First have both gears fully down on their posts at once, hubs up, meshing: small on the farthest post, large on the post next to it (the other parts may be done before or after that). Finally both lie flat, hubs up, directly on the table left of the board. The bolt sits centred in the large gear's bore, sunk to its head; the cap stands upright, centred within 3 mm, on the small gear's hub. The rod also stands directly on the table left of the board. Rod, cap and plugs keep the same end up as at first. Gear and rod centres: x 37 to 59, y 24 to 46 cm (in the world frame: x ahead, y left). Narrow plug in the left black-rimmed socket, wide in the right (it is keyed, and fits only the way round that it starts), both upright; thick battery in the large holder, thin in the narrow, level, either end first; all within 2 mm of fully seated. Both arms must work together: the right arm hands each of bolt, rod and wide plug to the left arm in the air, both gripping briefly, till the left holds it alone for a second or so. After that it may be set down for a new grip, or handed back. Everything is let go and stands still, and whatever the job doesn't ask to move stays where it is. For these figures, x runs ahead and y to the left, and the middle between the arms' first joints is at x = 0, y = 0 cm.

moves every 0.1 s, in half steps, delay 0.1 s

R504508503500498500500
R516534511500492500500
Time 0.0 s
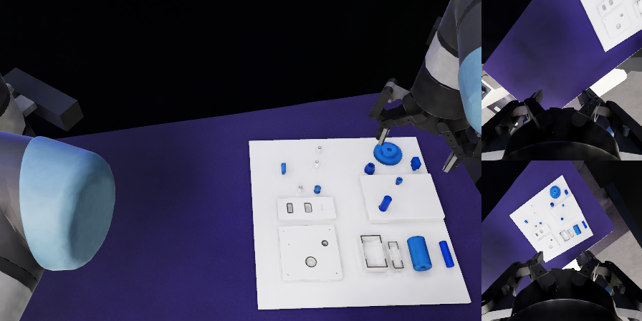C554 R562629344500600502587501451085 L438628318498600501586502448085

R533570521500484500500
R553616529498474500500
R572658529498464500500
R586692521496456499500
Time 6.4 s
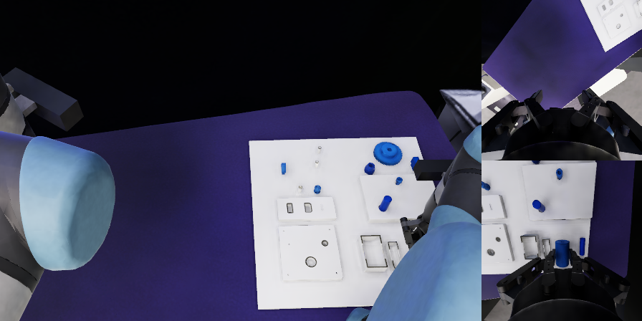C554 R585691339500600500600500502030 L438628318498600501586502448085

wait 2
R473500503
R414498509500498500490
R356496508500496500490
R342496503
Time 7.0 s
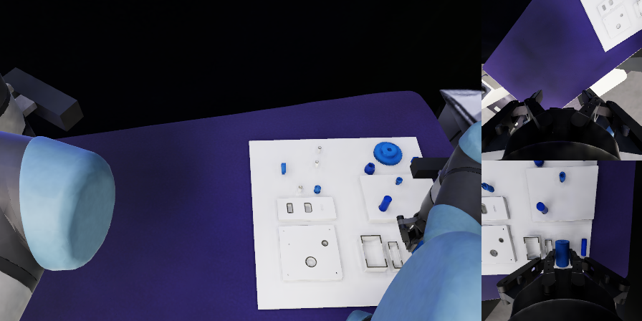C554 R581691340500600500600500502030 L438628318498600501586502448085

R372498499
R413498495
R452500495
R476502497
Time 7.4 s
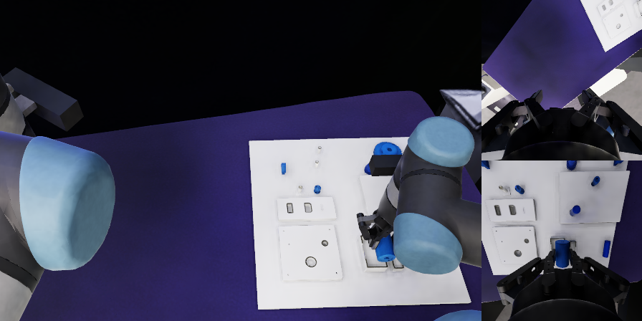C554 R566690341500600500600500503029 L438628318498600501586502448085

R488502498
R494502499
hold
hold
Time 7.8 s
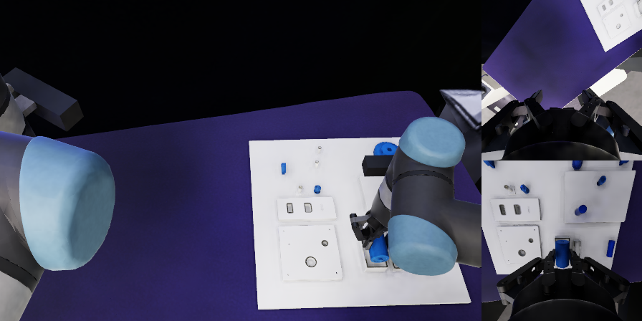C554 R563690341500600500600500504030 L438628318498600501586502448085

hold
hold
hold
hold
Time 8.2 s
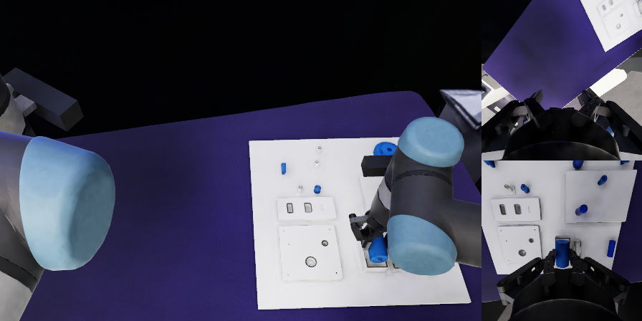C554 R563690340500600500600500504030 L438628318498600501586502448085

hold
hold
hold
hold
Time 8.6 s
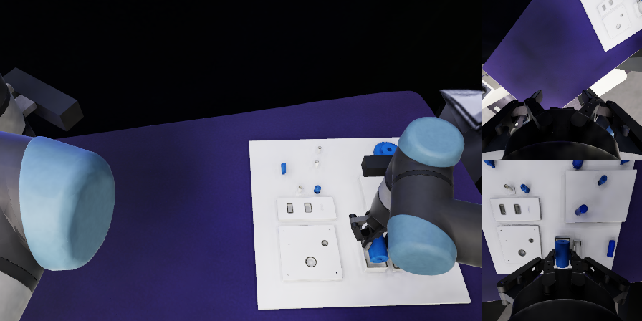C554 R563690340500600500600500504030 L438628318498600501586502448085

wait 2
R500502500
R500504500
R500506500
R500508500
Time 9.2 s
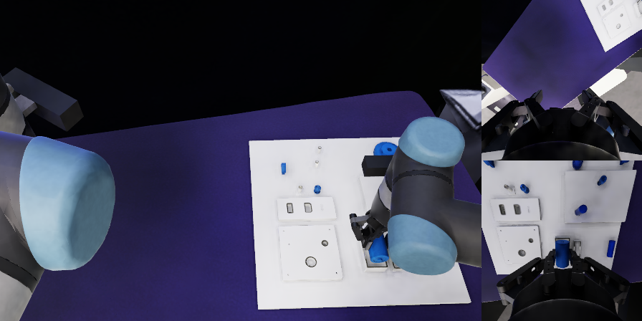C554 R563690341500600500600500504030 L438628318498600501586502448085

R500510500
R500510498
R500510498
R499510496
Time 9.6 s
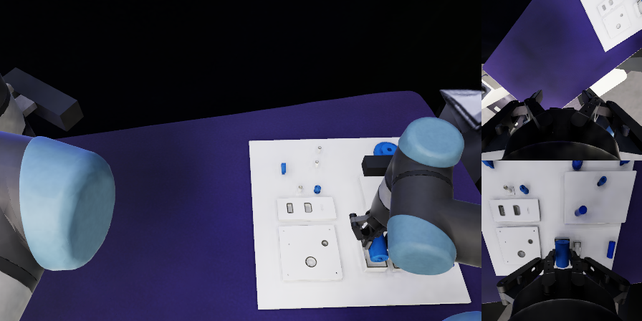C554 R564691341500600500600500504030 L438628318498600501586502448085

R499510496
R499510496
R499512496
R499512496
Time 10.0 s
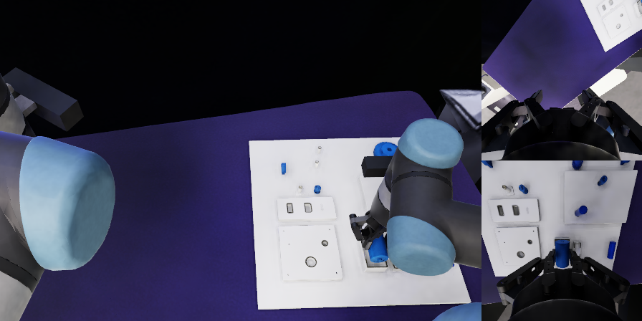C554 R564691341500600500600500504030 L438628318498600501586502448085

R499512496
R499512496
R499512496
R500500500
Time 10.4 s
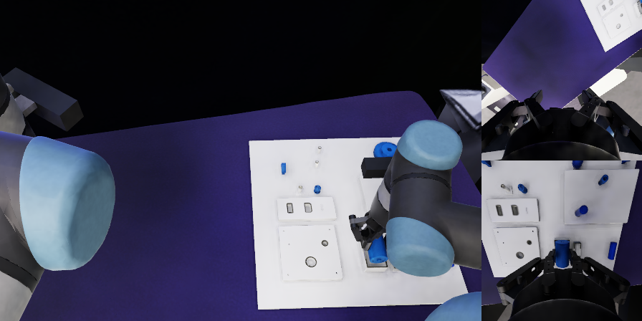C554 R564692341500600501600500504030 L438628318498600501586502448085

R500500500
hold
hold
hold
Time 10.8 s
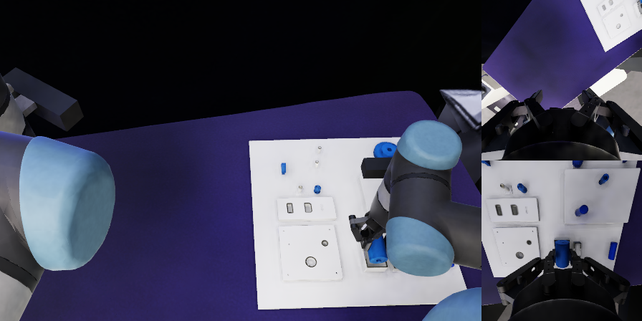C554 R564693341500600500600500504030 L438628318498600501586502448085

R500496498
R499486496
R499482496
R499484496
R498488498
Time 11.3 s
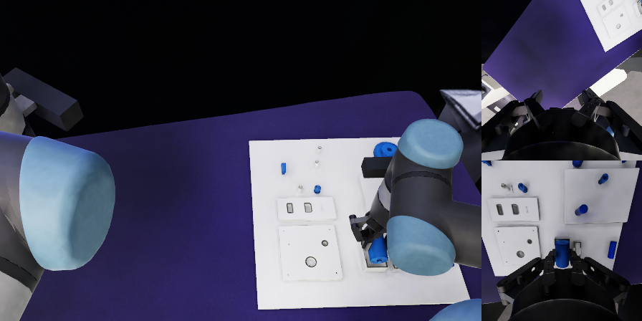C554 R564691341500600500600500504030 L438628318498600501586502448085

R498492500
R500496500
hold
hold
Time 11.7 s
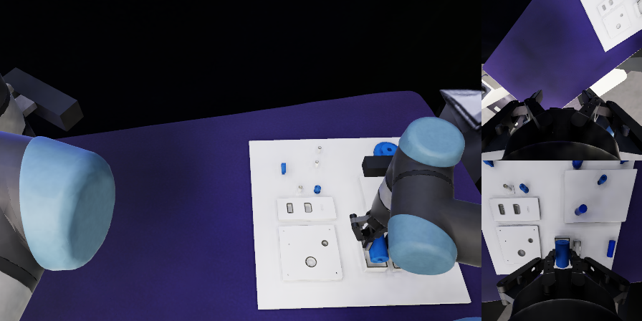C554 R563690340500600500600500504030 L438628318498600501586502448085

hold
hold
hold
hold
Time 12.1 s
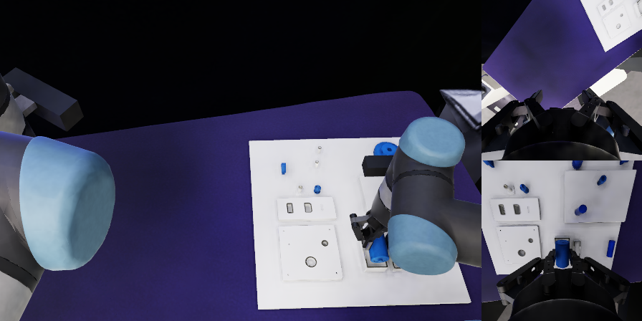C554 R563690341500600500600500504030 L438628318498600501586502448085

hold
hold
hold
R500502500496498499490
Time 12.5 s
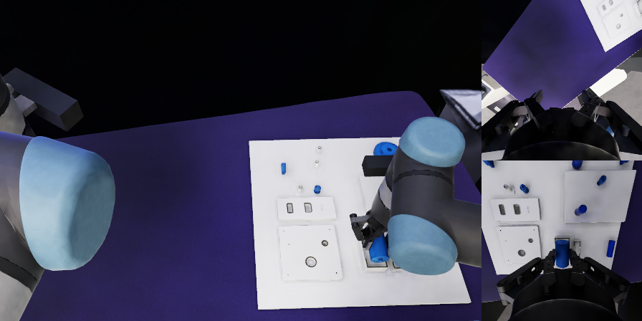C554 R564690341500600500600500504030 L438628318498600501586502448085

R500508500492498500490
R500510500490498500490
R498510500490500500490
R498508500494500499490
R498504500
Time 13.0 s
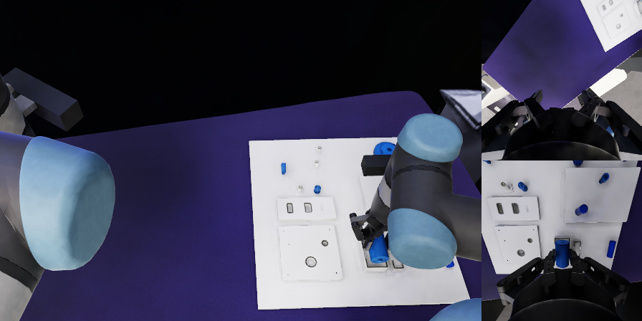C554 R564691341500600497600500504030 L438628318498600501586502448085

hold
hold
hold
R500502500
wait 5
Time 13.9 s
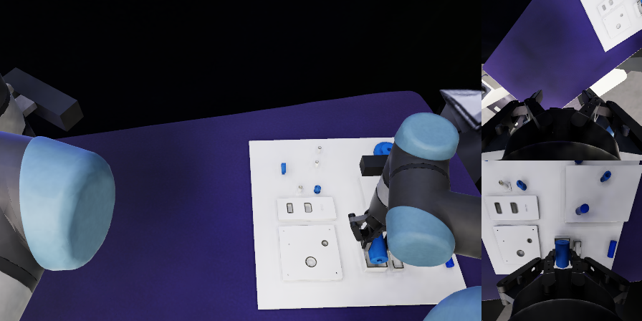C554 R563692341501600496600500504030 L438628318498600501586502448085

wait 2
R500512500
R500514498
R498514498
R498514498
R499512496
R499508496
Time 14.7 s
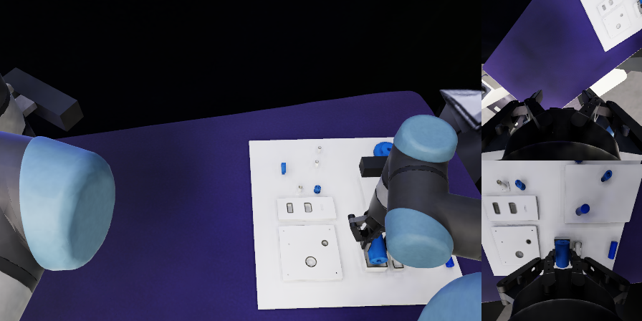C554 R564693341501600496600499504030 L438628318498600501586502448085

R499506496
R499504494
R501504494
R501506496
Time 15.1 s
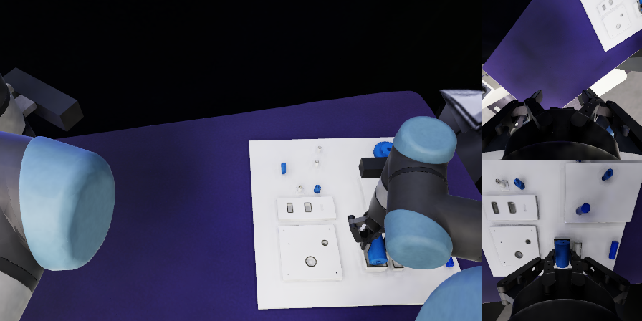C554 R564693341501600496600499504030 L438628318498600501586502448085

R502506498
R502506500
R500506502
R500506502
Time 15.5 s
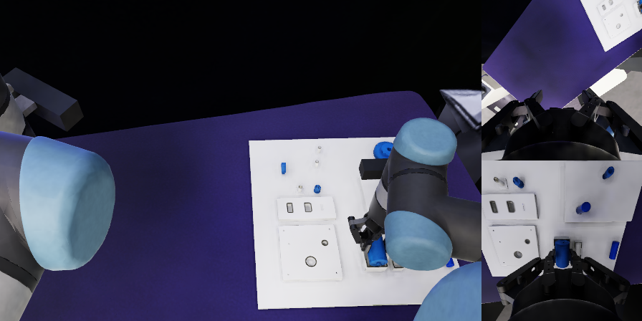C554 R564694341501600496600499504030 L438628318498600501586502448085

R498506502
R496506501
R496508499
R494508499
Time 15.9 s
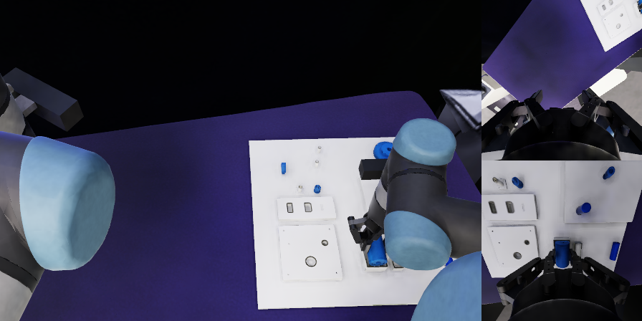C554 R564695341501600496600499504030 L438628318498600501586502448085

R495508497
R497506495
R497506495
R499506496
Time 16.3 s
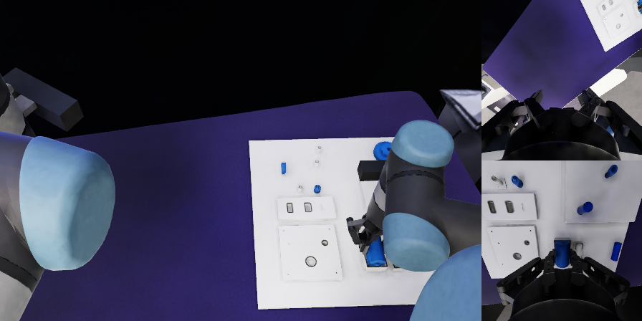C554 R563695341501600496600499504030 L438628318498600501586502448085

R501506496
R500506498
R500506498
R500504498
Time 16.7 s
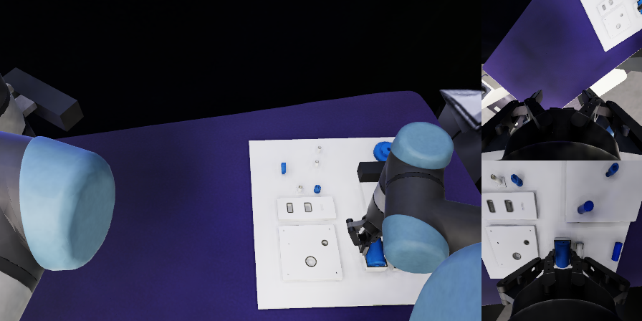C554 R563696341501600496600499504030 L438628318498600501586502448085

R500506498
R500504498
R500500500
hold
R500498500
R500496498
R500494498
R500496498
R500496500
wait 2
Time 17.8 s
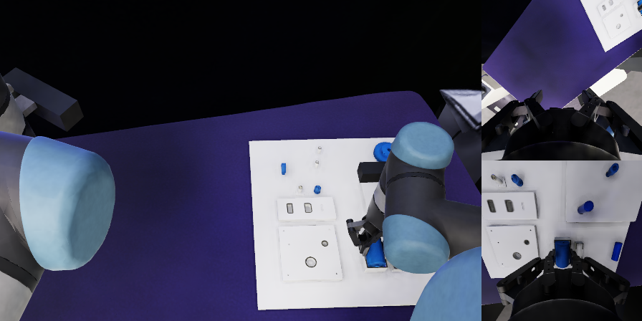C554 R563696340501600496600500504030 L438628318498600501586502448085

hold
hold
hold
hold
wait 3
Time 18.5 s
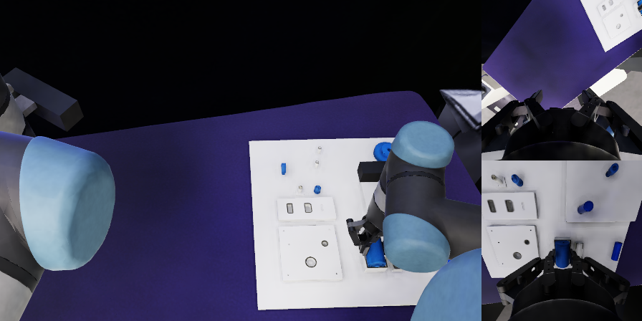C554 R563695340501600496600500504030 L438628318498600501586502448085

R500502502
R500504500
R500504500
R500504500
R500504498
R498504498
R498504498
R498504498
R500504498
R500504498
R500504498500500500514
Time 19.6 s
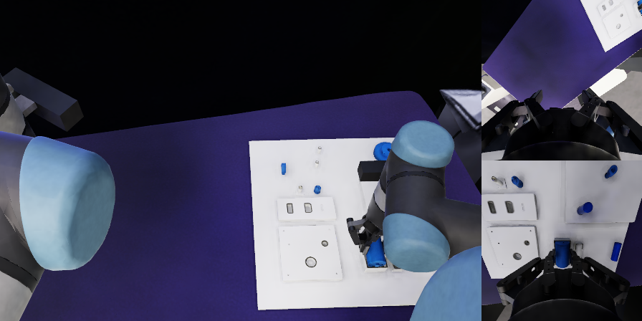C554 R563695341501600496600500504030 L438628318498600501586502448085

R498504498500500500510
R498504498500500500510
R498502498500500500510
R500502498500500500509
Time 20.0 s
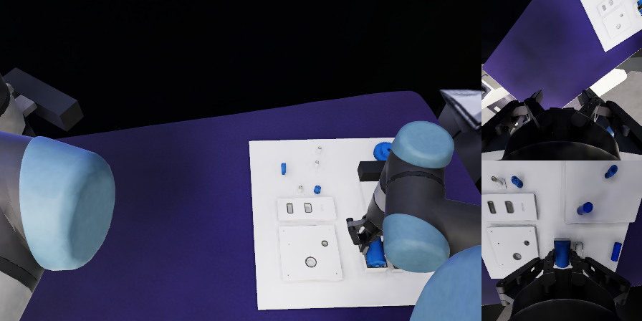C554 R563696341501600496600499504037 L438628318498600501586502448085

R498504498
R499504496
R499502496
R498502498
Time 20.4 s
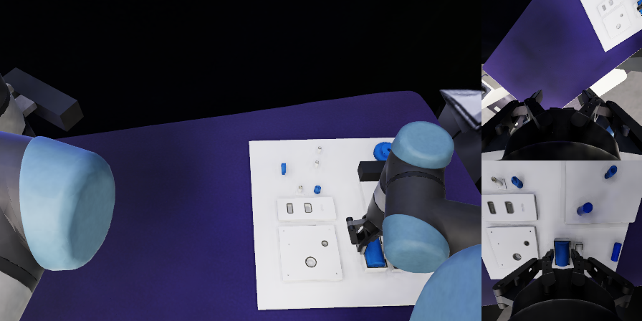C554 R563696341501600496600499504040 L438628318498600501586502448085

hold
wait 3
R500476500
R500454500
R500450500
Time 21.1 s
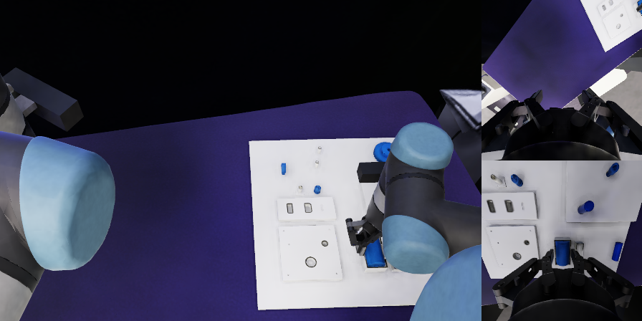C554 R563695340501600496600500504040 L438628318498600501586502448085

R502454502
R501466504
R501478504
R501486504
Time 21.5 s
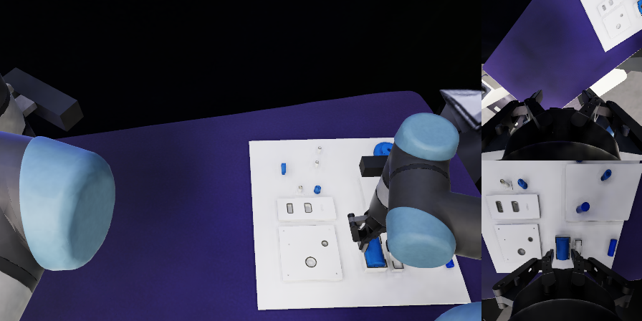C554 R563691340500600495600500504040 L438628318498600501586502448085

R501490504
R503492507
R503492507
R503494507
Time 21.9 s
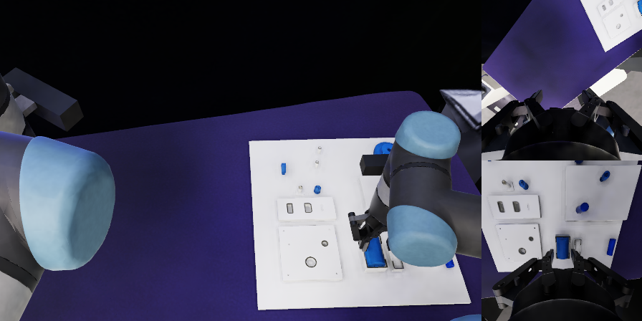C554 R563690340500600495600500504040 L438628318498600501586502448085

R501496504
hold
hold
hold
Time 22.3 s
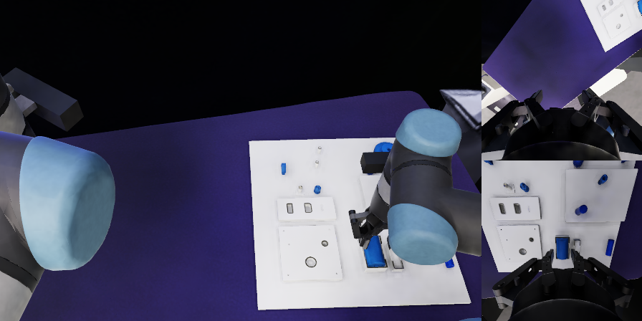C554 R563689340501600496600499504040 L438628318498600501586502448085

R516502503
R555508509502500500500
R611514516504498501500
R665522512
R699528503506498501500
R702530487
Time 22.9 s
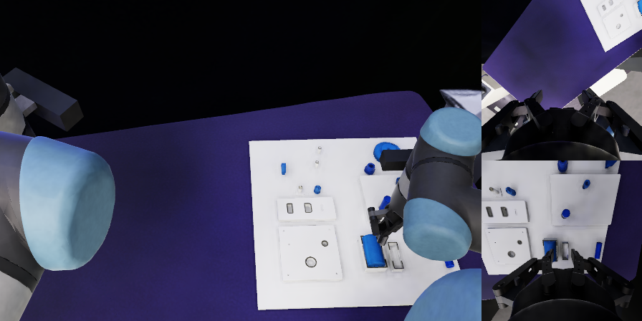C554 R575690343501600498600499504040 L438628318498600501586502448085

R669526479
R616520478
R569516483
R533512486
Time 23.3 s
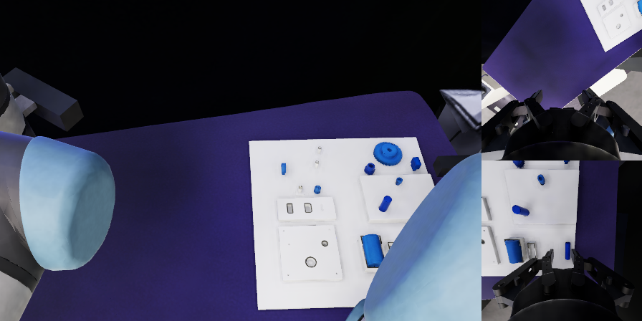C554 R596692342501600500600499505040 L438628318498600501586502448085

R514510491
R504508493
R499506494
R497506495
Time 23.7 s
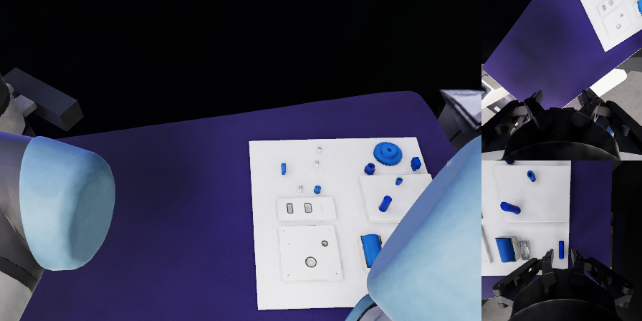C554 R599693341501600500600499505040 L438628318498600501586502448085

R496504497
R498502498
hold
hold
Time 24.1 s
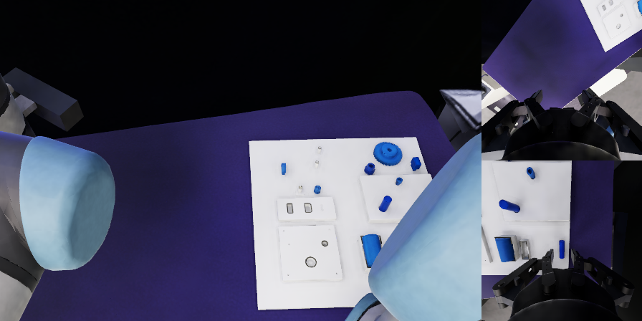C554 R599693340500600499600500505040 L438628318498600501586502448085

hold
R500506500502500500486
R500512500502500500486
R500516500502502500486
R500514500
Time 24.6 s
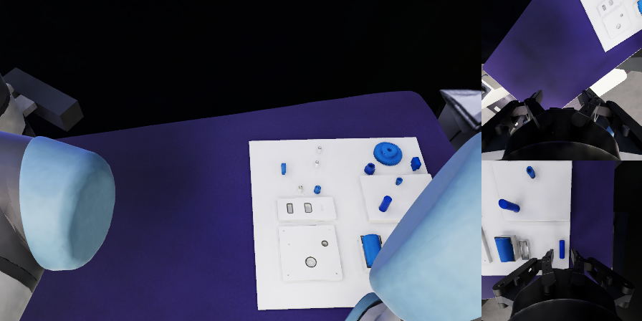C554 R599694340500600500600500505037 L438628318498600501586502448085

R500516500500502500494
R500516500
R500516502
R500514502
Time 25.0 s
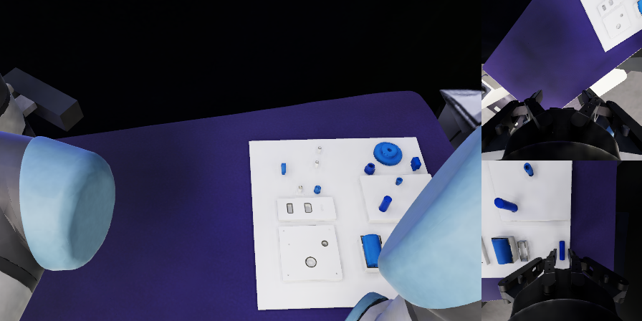C554 R599696340500600500600500504026 L438628318498600501586502448085

R500514502
R500512500
R500510500
R500506500
